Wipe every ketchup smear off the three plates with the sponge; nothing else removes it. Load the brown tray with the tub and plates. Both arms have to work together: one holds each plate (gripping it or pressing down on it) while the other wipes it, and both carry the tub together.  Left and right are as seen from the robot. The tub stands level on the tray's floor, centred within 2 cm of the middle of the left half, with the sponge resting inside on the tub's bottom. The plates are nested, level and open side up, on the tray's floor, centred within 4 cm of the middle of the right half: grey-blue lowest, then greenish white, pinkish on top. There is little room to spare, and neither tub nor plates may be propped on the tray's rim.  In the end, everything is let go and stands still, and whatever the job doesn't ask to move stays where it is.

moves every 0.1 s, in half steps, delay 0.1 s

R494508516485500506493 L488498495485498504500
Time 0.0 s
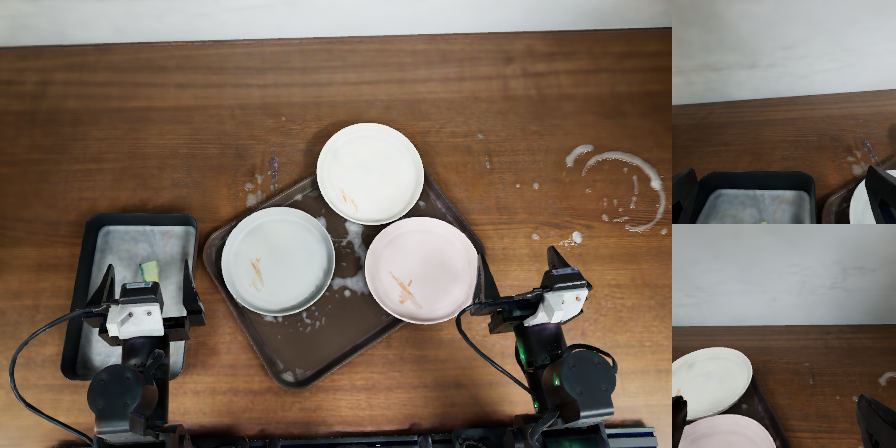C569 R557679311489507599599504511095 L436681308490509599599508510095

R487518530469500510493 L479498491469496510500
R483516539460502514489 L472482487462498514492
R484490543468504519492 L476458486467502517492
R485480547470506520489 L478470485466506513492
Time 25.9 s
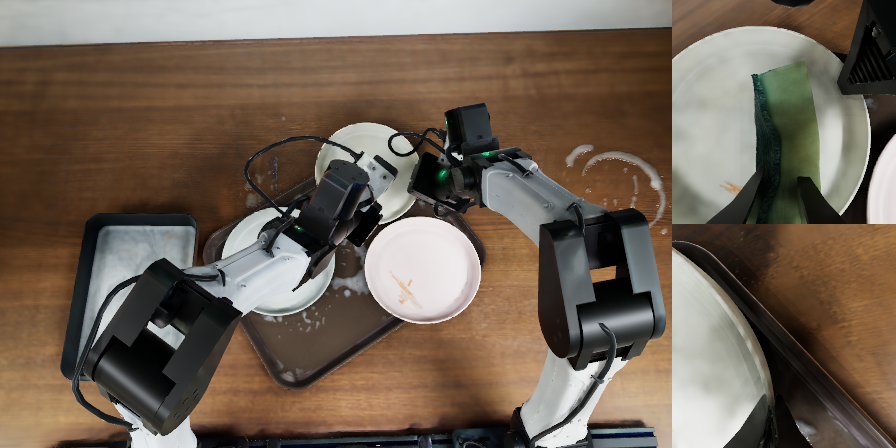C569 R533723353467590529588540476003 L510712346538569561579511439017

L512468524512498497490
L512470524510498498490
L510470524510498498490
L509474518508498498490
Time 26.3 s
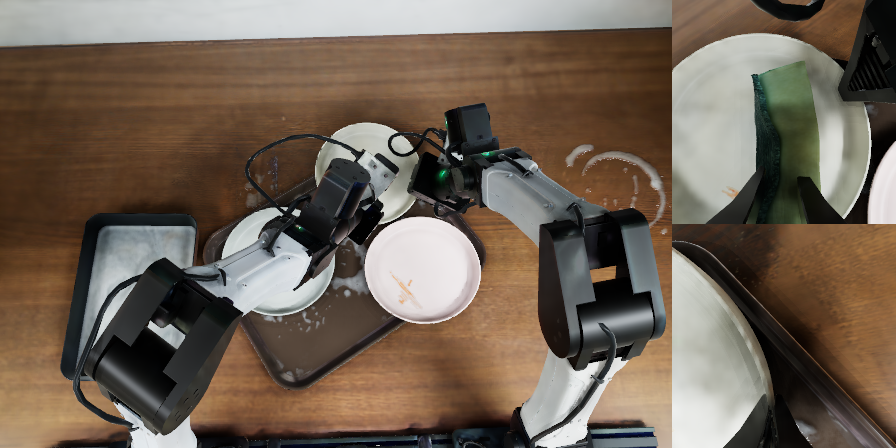C569 R533723353467590529588540476003 L511710348538568563579511440017

L505484511
L501494506
L500496502
hold
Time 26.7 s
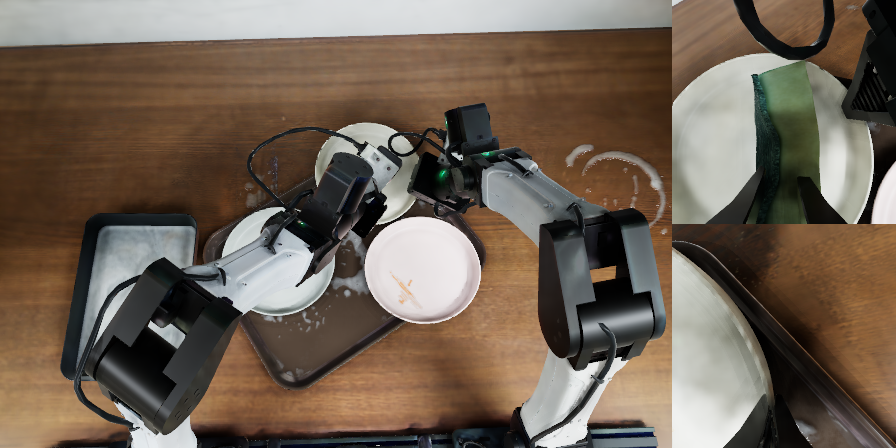C569 R533723353467590529588540476003 L512708349538566565580512441017

hold
L500510502
L499518504
L499526502
L496528499
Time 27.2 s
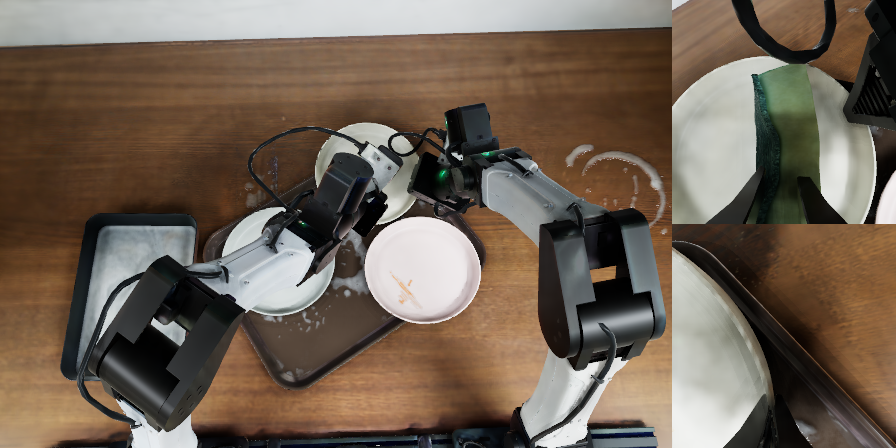C569 R533723353467590529588540476003 L512709350538565566580513441017

L493524498
L493526496
L491530496
L488534495
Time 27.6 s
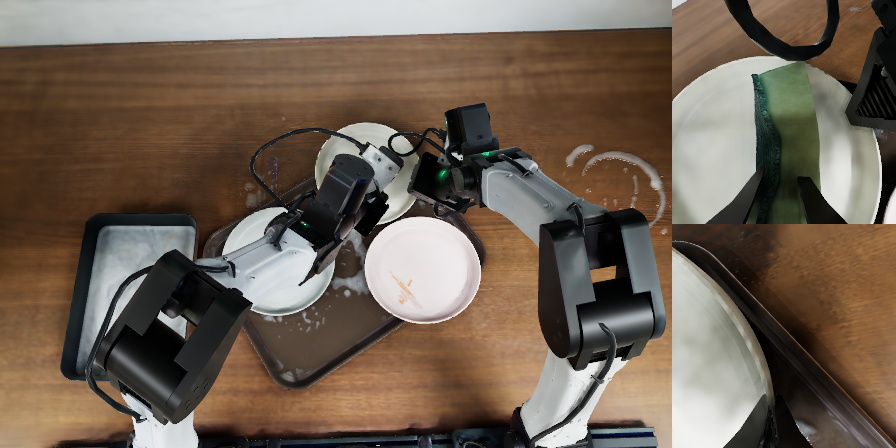C569 R533723353467590529588540476003 L513710351539564566580513441017

L488532493
L487526491
L487522489
L485522489
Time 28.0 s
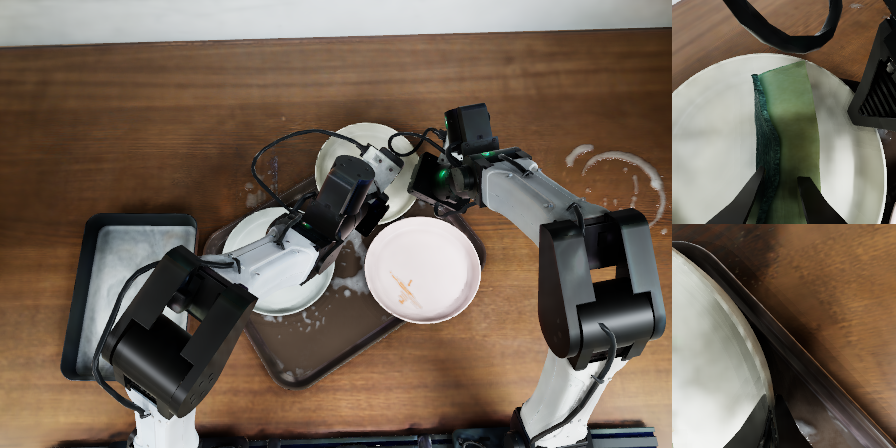C569 R533723353467590529588540476003 L513712352539564566580513441017

L485522489
L487522489
L491518490
L492512494
L495506497
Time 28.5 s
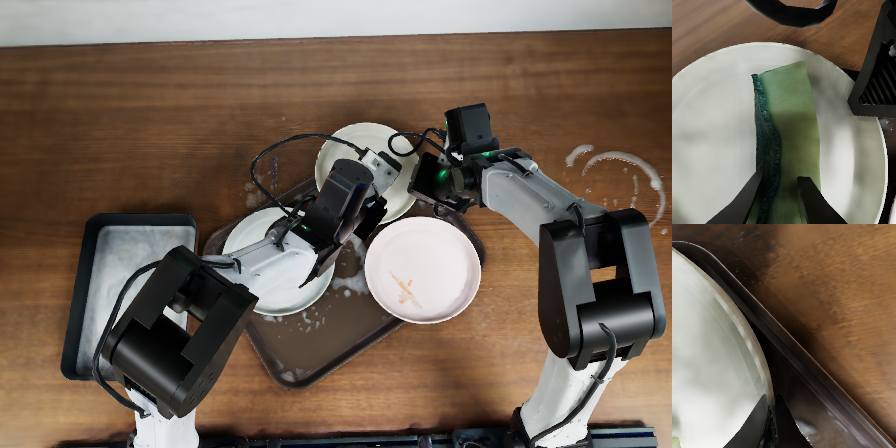C569 R533723353467590529588540476003 L513714350538565566579513441017

L498504499
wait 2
L498508500
L497516503
L497522503
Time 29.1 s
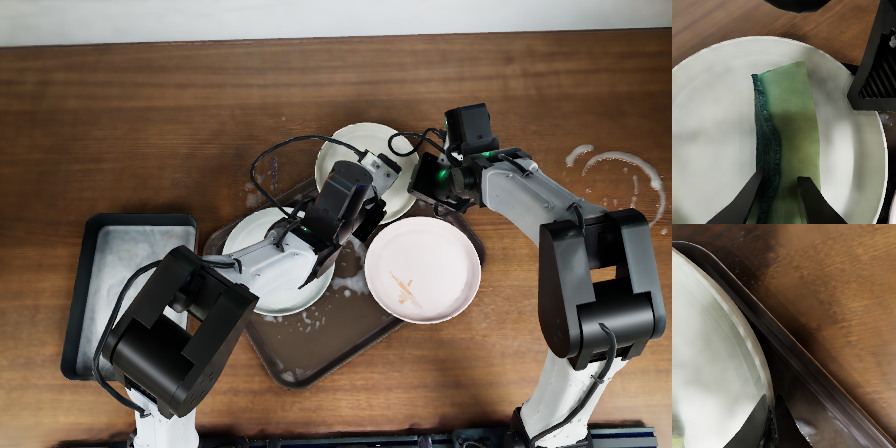C569 R533723353467590529588540476003 L512715350538565565579513440017

L497524503
L485516512
L472512520
L463510526
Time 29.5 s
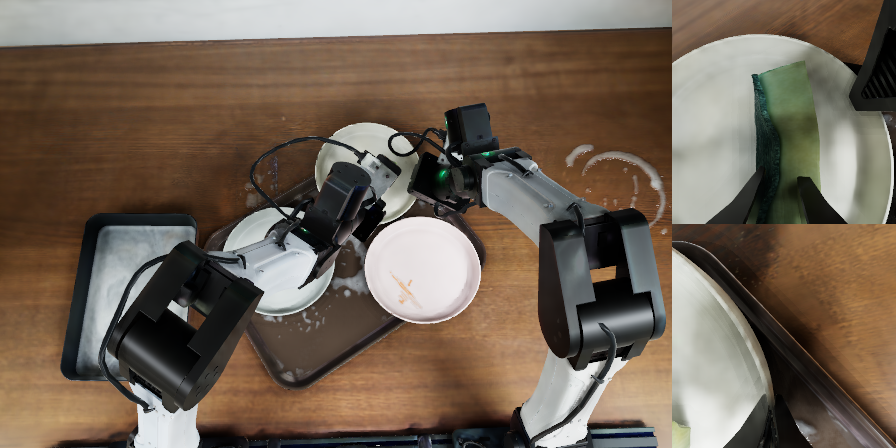C569 R533723353467590529588540476003 L513716351540565565579511440017

L455506534
L448506540502496508490
L442504548502494510490
L463508532502492510490
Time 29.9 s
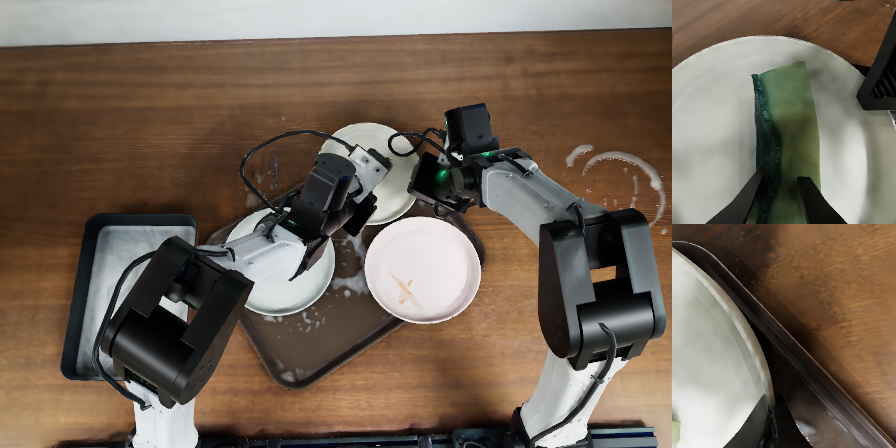C569 R533723353467590529588540476003 L510716353545564562577508436017

L484510519505490511490
L501514504503490512490
L514516497503490512490
L521516493502490510490
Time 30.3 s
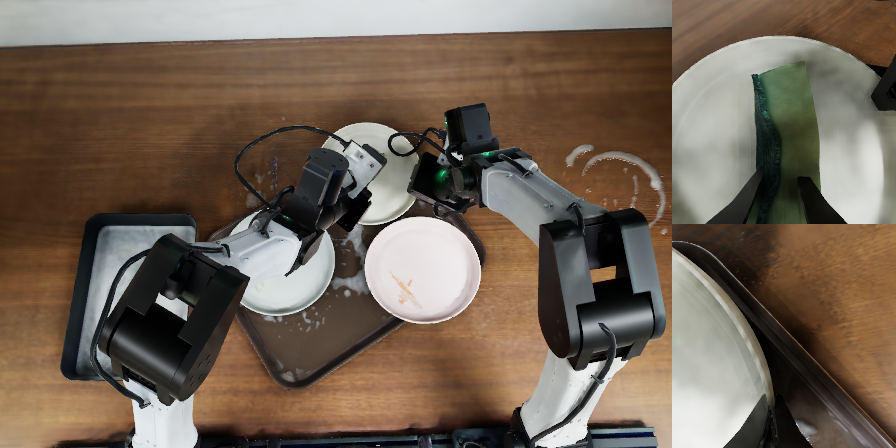C569 R533723353467590529588540476003 L509715354543564563577509438017

L531518486500492506490
L518516497499496504490
L504514509
L493512520
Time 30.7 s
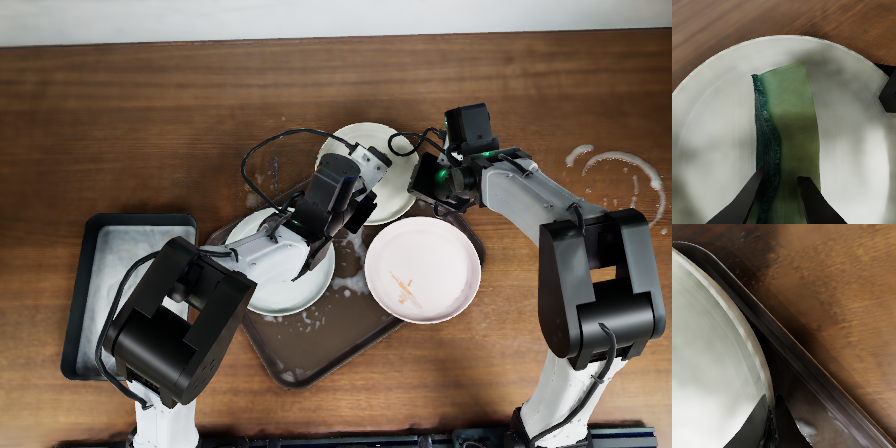C569 R533723353467590530588540476003 L509715354538564567580515441017

L485508529
L481506540
L478504551
L482502560
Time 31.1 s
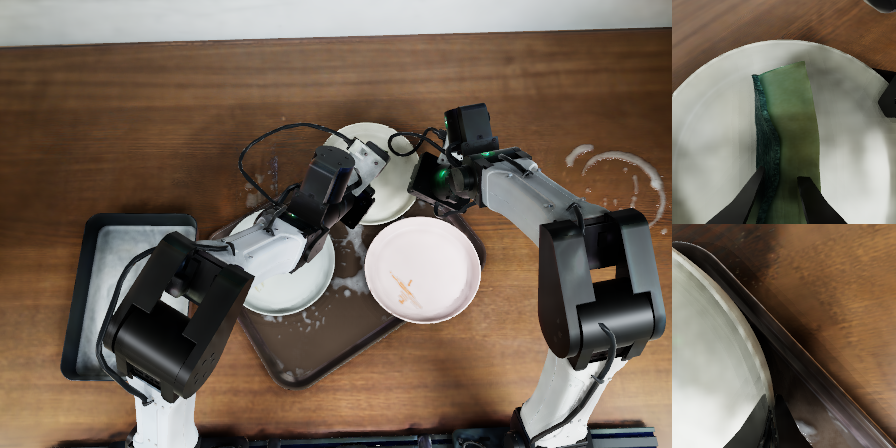C569 R533723353467590530588540476003 L509715357542564564578511438017

L487502563501494506490
L490490548501494506490
L490478534501494506490
L491454521503494505490
